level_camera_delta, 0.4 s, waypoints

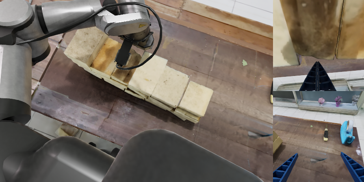R 500 638 -16, 9 57 82, 99 0 -11, 101. L 5 737 369, 5 99 9, -90 1 44, 0. Camera 885, 0 97 25, 100 0 0

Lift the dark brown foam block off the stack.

L500517497500500500501
